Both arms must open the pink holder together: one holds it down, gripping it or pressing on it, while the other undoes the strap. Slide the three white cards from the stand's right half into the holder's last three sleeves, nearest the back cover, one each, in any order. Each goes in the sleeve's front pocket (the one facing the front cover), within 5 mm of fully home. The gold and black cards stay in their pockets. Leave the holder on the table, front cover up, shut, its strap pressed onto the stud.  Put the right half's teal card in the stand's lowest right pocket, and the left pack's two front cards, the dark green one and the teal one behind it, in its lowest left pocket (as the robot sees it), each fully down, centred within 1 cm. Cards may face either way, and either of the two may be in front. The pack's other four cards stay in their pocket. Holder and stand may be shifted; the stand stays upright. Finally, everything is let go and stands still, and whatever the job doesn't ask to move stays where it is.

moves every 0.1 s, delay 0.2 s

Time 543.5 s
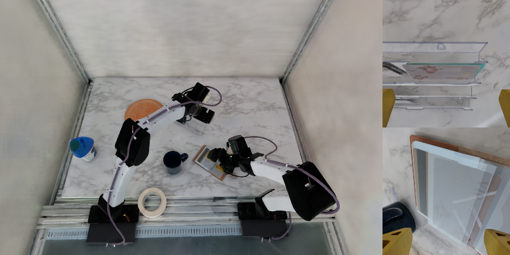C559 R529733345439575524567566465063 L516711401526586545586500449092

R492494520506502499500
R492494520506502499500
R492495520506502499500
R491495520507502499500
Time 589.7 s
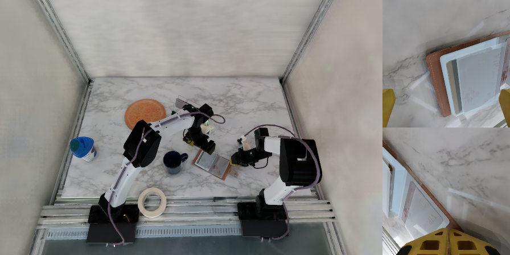C559 R552739347435576500576565504000 L518732361522595480576470442074

R501504497 L524493477500485497477
R501504497 L530491469501487496487
R501504497 L534482470503489495500
R501504497 L540478468502494492500
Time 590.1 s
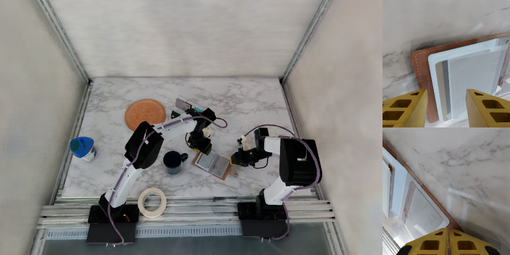C559 R552739347435576500576565503000 L520735357521596480582472450032

R501504497 L545479463501498490500
R501504497 L545480463499502487500
R501504497 L550482460498504485500
R501504497 L553484457496505483500
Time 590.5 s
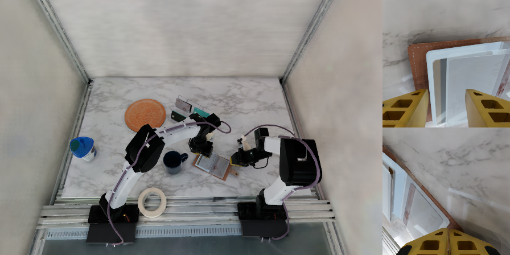C559 R552739346435576500576565503000 L520735354513598488589483459031

R501504497 L555486456495506482500
R501504497 L557488455494507481500
R500504497 L557488456493508480500
R500504497 L558490455493509479500
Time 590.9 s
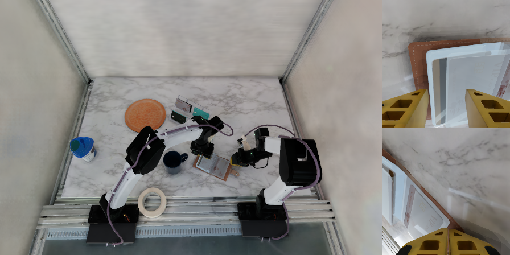C559 R552739346435576500576565503000 L520734353510599491591487461031

R500504497 L558490456493510479500
R500504497 L558490456492510479500
R500504497 L558491456492510478500
R500504497 L558490457492510478500
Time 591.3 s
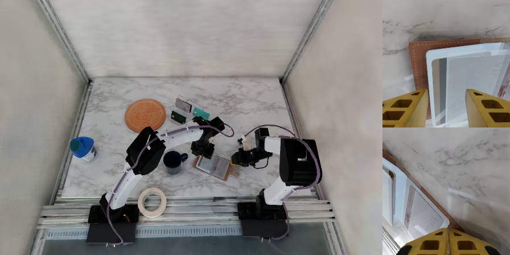C559 R552739346435576500576565503000 L521734353509599492592489462032

R500504497 L558490457492510478500
R500504497 L558491457492510478500
R500504497 L558490457492510478500
R500504497 L558491457492510478500
R500504497 L558491457492510478500
R500504497 L558490457492510478500
R500504497 L558490457492510478500
R500504497 L558491457492511478500
R500504497 L558490457492511478500
R500504497 L500500500500500500500
R500504497
R500504497 L502499498
R500504497 L504499498
R500504497 L502492499
R500504497 L500485499
R500504497 L503478497
R500504497 L505472495500501497500
R500504497 L516474489500501495500
R500504497 L524479480499501493500
